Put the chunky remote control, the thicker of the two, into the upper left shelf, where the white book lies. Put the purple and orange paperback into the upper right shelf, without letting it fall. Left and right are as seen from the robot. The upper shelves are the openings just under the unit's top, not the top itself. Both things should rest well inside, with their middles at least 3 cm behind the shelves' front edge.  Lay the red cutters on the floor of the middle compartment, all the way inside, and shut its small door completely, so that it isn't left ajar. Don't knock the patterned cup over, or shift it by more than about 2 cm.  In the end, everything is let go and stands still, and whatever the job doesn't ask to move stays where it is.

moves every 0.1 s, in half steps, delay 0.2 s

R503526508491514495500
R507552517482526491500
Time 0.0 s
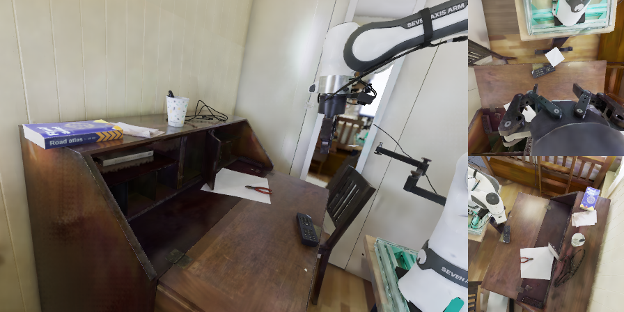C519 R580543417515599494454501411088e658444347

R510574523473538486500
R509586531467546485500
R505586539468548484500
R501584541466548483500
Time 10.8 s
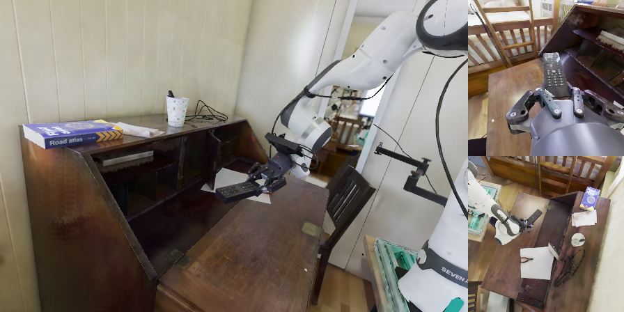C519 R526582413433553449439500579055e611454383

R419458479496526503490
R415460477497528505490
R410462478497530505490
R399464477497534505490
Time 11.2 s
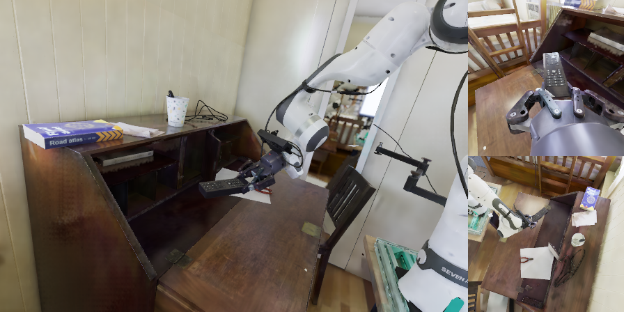C519 R515579409427554459451500587055e611452378

R413466480497526505490
R408468478496526507490
R398468484496530507490
R387470484498534508490
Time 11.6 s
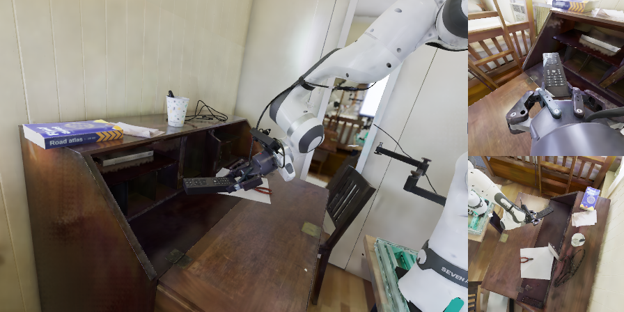C519 R504578404421554471465500594055e609452373

R398472488498526508490
R393478485500524509490
R387484489500526509490
R377488491500530509490
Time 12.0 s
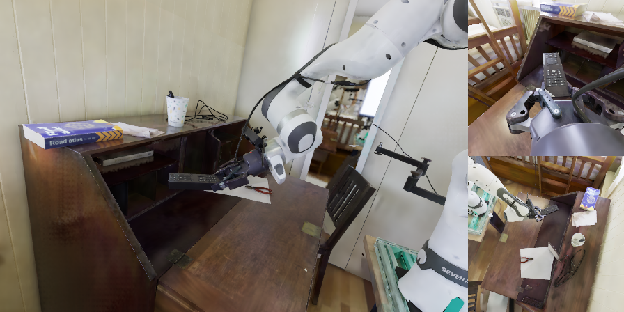C519 R493575400417554483480501598055e606452370

R388490490501526507490
R392492492501522507490
R401490496501520507490
R407490502503518508490
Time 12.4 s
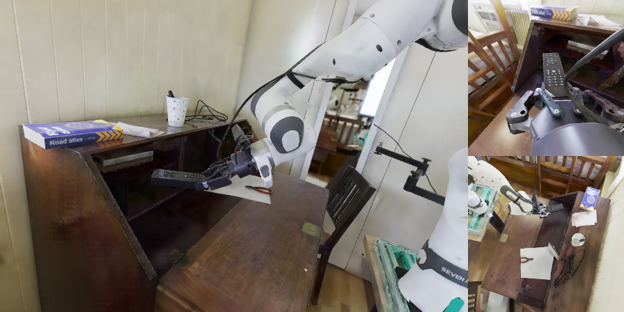C519 R483575397416553495494501600055e601454368

R413488503503516508490
R421488504503514508490
R427488505503512508490
R433486508503510508490
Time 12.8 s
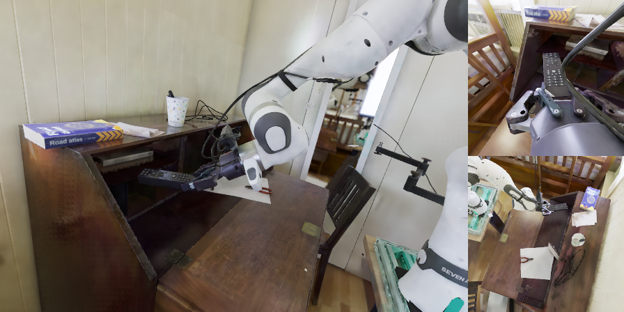C519 R477575395415553501502501600055e597457367

R436486510503508508490
R438484511503508508490
R440484512505508507490
R444484512505508507490e469520477
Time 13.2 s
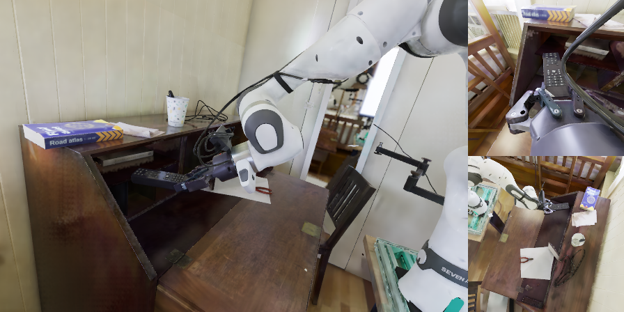C519 R473576393415553504506502600055e595458366

R449484512505504507490e473518479
R453484512503502508490
R456484511503502508490
R460482513500502509490
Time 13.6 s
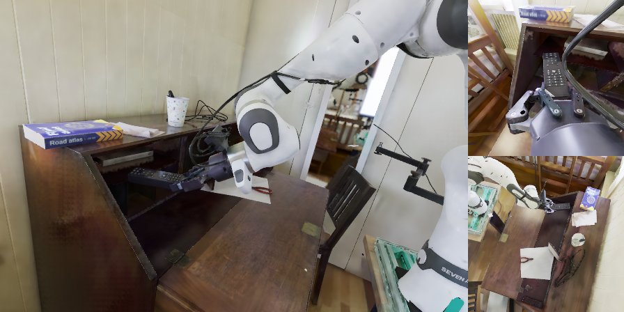C519 R471576393416553507508500600055e593460364

R460482513500502509490
R464484509501502507490
R471490503499502506490
R484496501
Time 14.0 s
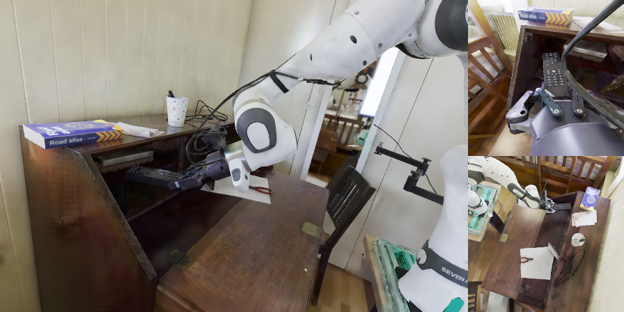C519 R467574395415552508509500600055e591460364

R493500501
hold
hold
R504496500
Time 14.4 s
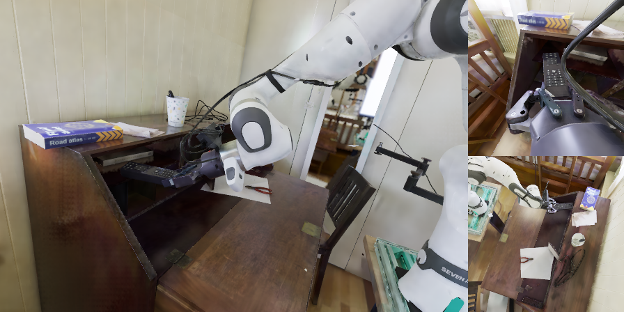C519 R465574395414550508510500600055e590461363

R504496497
R504496497
R504496497
R504496497
R504496497
R504496497
R504496497
R504496497
R504496497
R504498497
R505500498
R505500498
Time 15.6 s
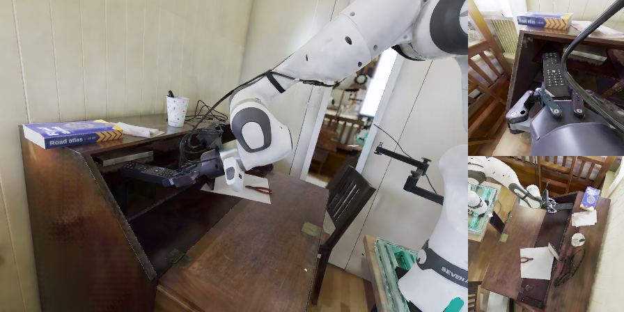C519 R465574395414550508510500600055e590461363

hold
hold
hold
hold
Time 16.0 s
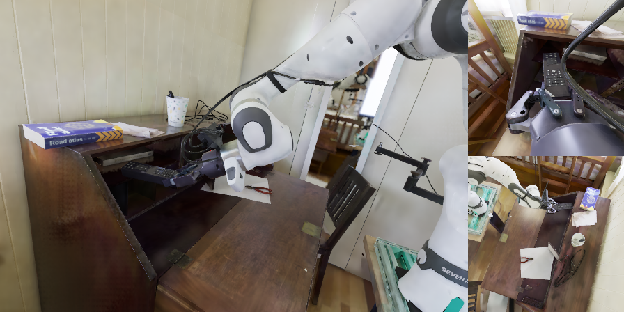C519 R465574395414550508510501600055e590461363

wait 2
R469502509
R441506515502502501490
R412508522
R417516521502504501490
R409528523e429568490
R403536522499506497490e423580488
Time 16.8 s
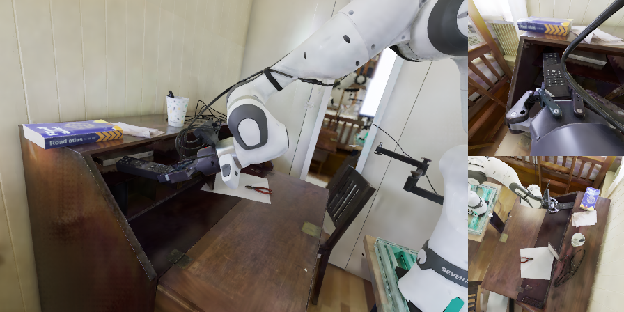C519 R459571396412547509510500600055e588464363

R395536525500506496490
R385536522503504495490
R383536523503502495490
R392536521503502495490
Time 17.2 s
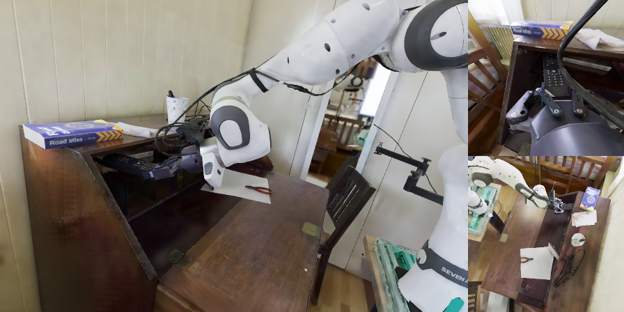C519 R447573398412546510512502599055e580471364

R403536518503502495490e431606494
R414538514501502494490e439602496
R424534513503502495490
R433532508503502495490
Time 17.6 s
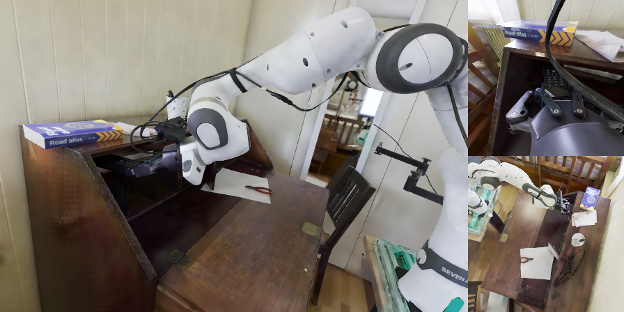C519 R436574401412546510512501599055e574480364

R444528505503502495490
R453530503
R461530505
R467532508
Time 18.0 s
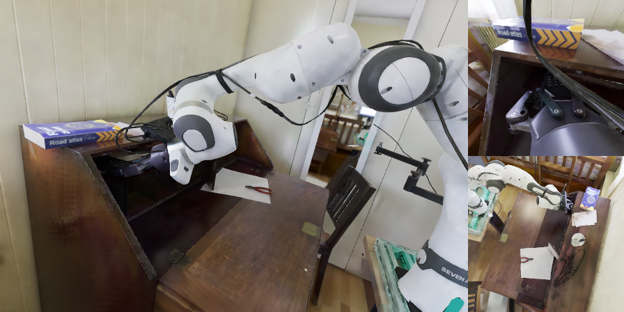C519 R429576402412547510512501599055e569488364

R469532509
R471532508
R472530506
R478526504
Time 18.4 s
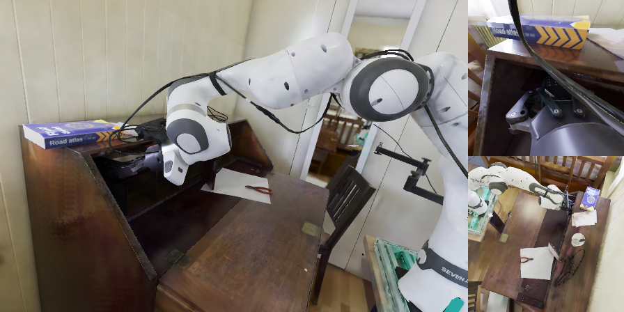C519 R425577402412547510512501599055e567493365

R483524502
R488520501
R490520502
R491518500
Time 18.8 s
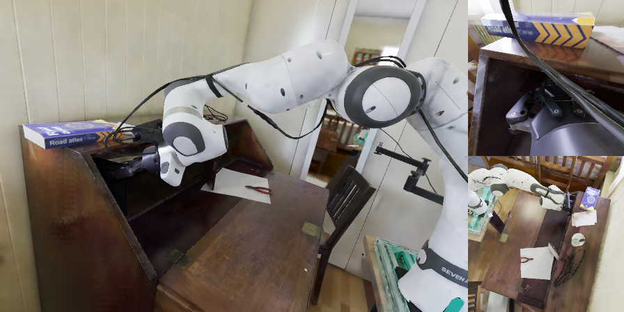C519 R423579403412547510512501599055e566497366

R493518501
R492516498
R492512498
R494506499
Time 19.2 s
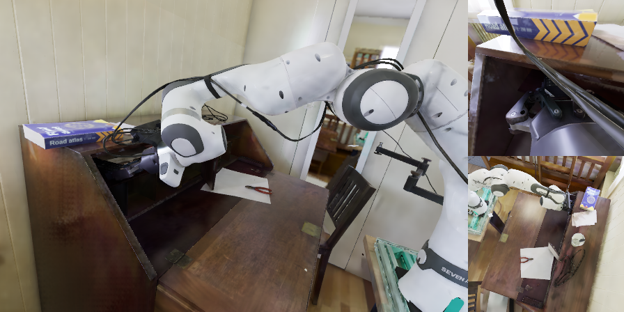C519 R423580403413548511513501599055e566498366

hold
hold
R502498496
R504498497
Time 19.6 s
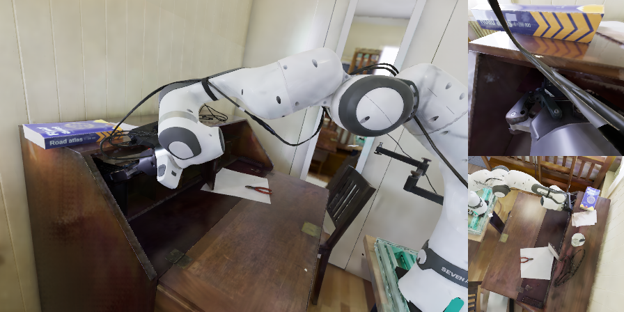C519 R422581403413548511513500599055e565501366

R504498497
hold
R504498500
R504498502
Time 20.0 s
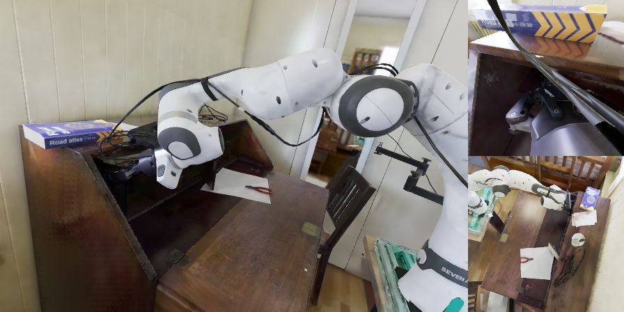C519 R422581403413548511513500599055e565501365

R504498502
R504498502
R504498502
R504498500
hold
hold
R504498497
R504498497
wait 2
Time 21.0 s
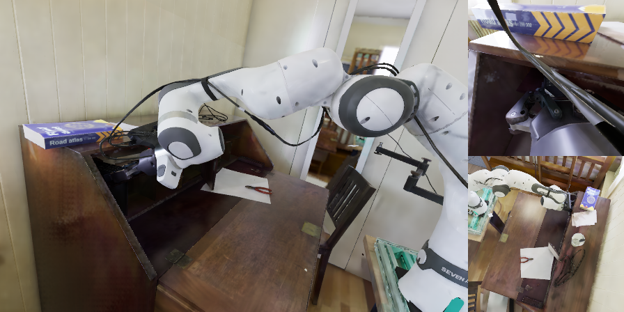C519 R422581403413549512513500599055e565500365

R498498499499500502520
R498498499499500502520
R498500499499500502520
R498502499499500502513
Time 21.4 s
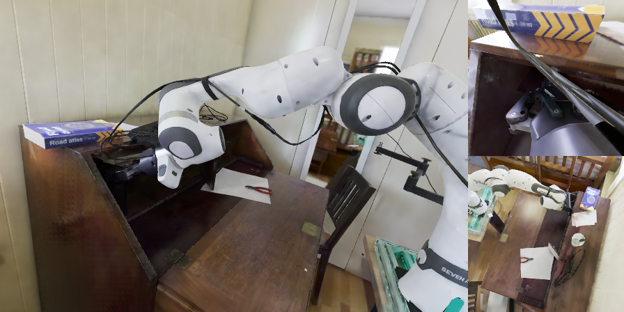C519 R423581403413549512513500599058e565500365

R498504499
R500506500
R500504500
hold
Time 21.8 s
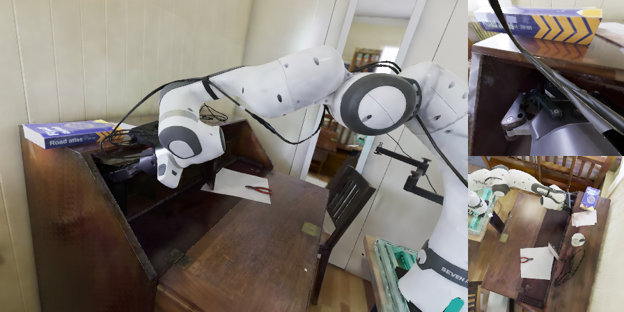C519 R422581403413548512513501599075e565499365

hold
hold
hold
hold
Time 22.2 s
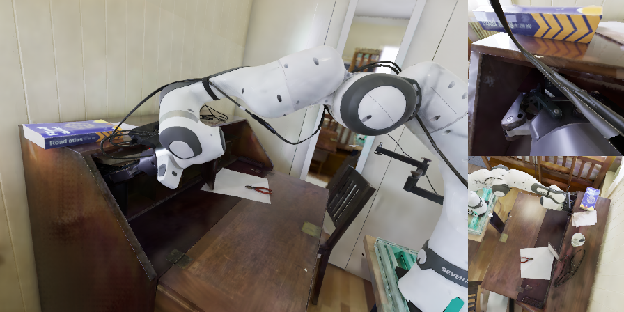C519 R423581403413548511513501599075e565499365

R529498497
R557494493
R586490490
R582484488
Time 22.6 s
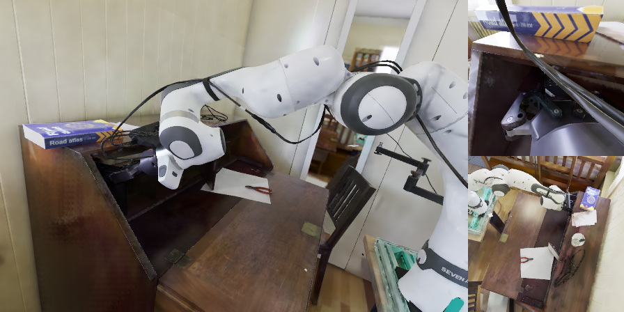C519 R423581403413548512513500599075e566498365

R594478492
R601478496
R610480500499500497500
R590482499e548422477
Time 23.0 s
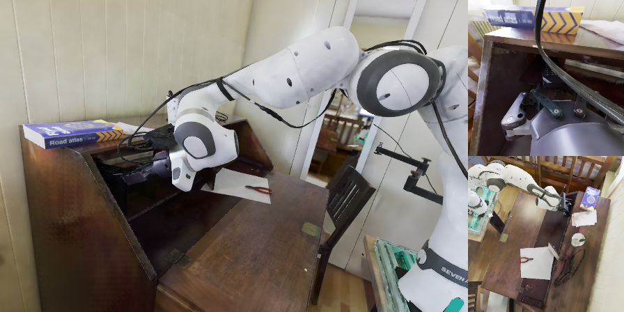C519 R435580403413548513514500599075e570486362

R579484518499502497508e540438484
R566484534497504496508
R561488552496506495506
R546490546495504497500
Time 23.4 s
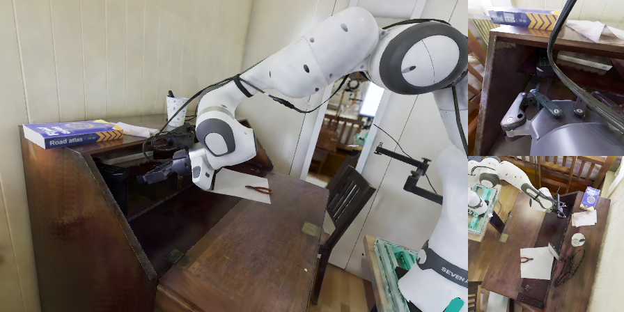C519 R445579407414549514516498599080e575478361

R539490556496504498500
R535492563496506498500
R534492574496508498500
R526494558496506498500
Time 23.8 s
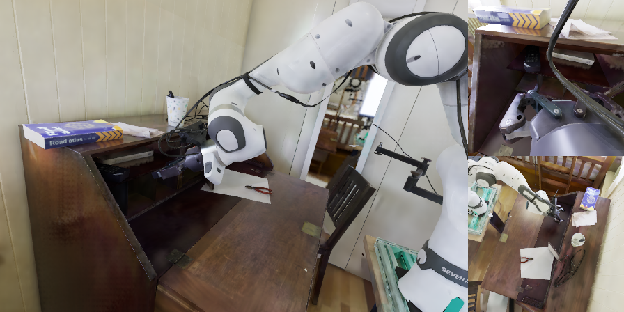C519 R453578416415550518520498598083e578474363

R522494563496508498505
R518494565496508498505
R520494575496510498505
R514494564496508498500e495508511
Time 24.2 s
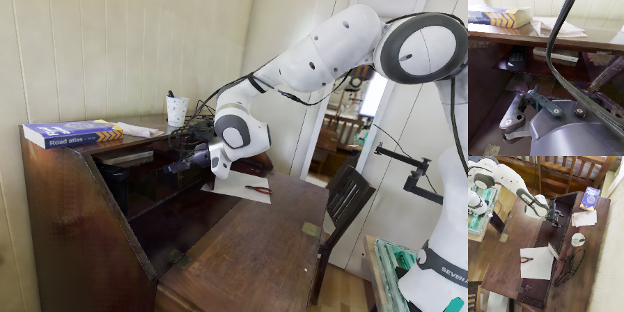C519 R459578429417551523526499596088e579473366

R511496571496510498500e492514512
R507498573496512498500
R505502581498514499500
R498506569498510499500
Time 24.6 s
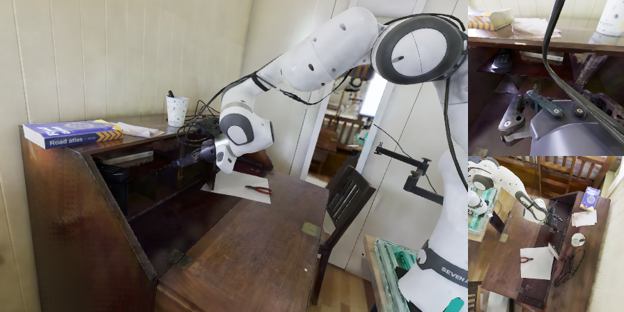C519 R463576440419551528532499595088e580473369

R503510573498510499500
R510510577499510497500
R513510576499510497500
R522508579499510497500
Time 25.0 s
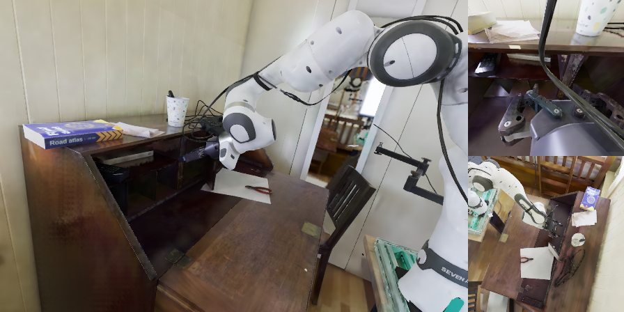C519 R466576449420551532538500593088e580474371

R529506580499508497500
R521506560
R524506562498504499500
R530506565
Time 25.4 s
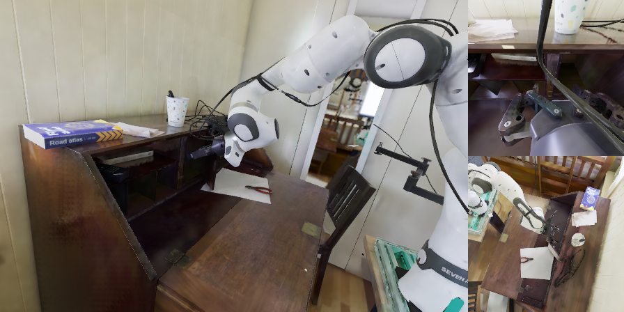C519 R473576462423551538543499590088e580475375

R522508549
R524508553498500499500
R525508549
R524508546
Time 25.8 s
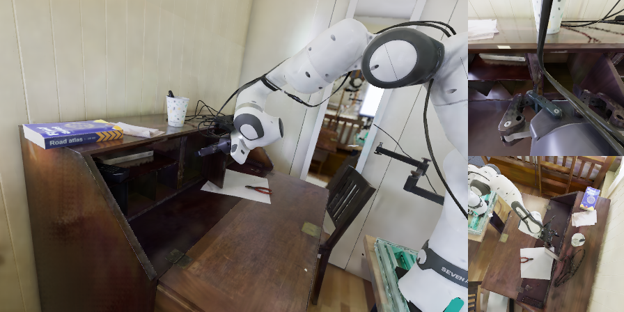C519 R479576471424551540545499589088e582475378

R512508533
R510506528496500500500
R506506523
R505506521
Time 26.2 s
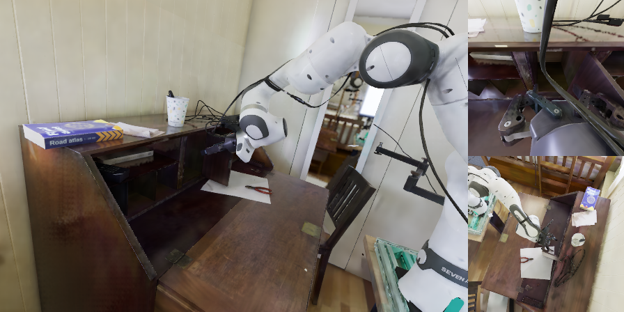C519 R484576477424551540546499589088e583475381

R503506520
R503508520
R502508519
R501508516
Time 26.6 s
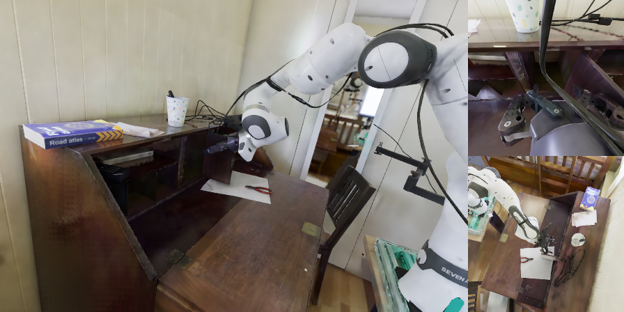C519 R486576480424551541547500588088e583475382

R501508516
R498508513
R495508509
R491508504
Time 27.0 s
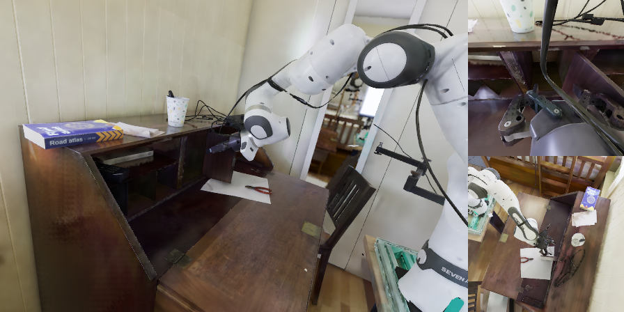C519 R487576483424551541547500588088e584475383

R490508502
R488508501
R490508502
R489506503
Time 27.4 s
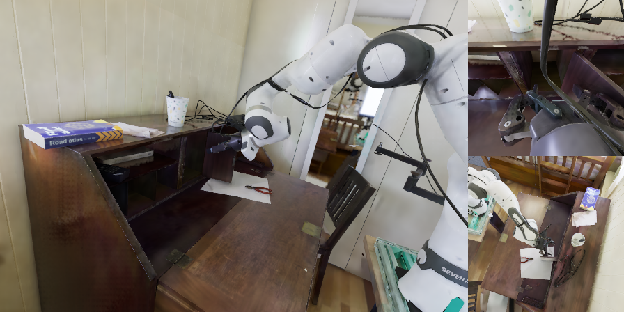C519 R488576483424551540546500589088e584475384

R491502504
R491500504
R494498504
R498498504
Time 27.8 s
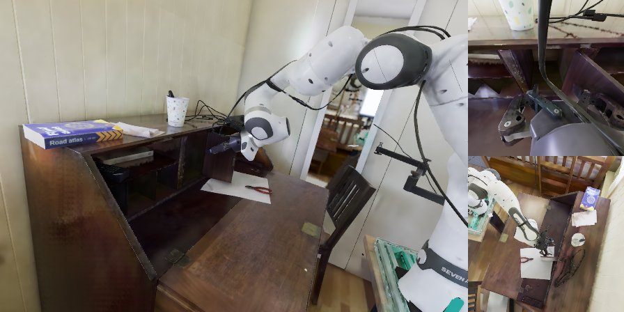C519 R487577483424552539546501589088e584476384

hold
hold
hold
hold
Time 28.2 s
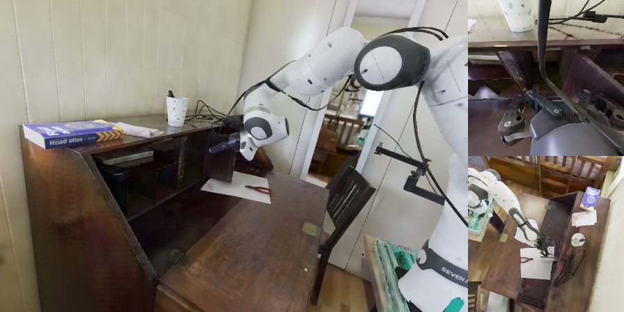C519 R486577483423551539546501589088e583476384

hold
R516506472
R529512448
R543518421
R541508429
R557504433
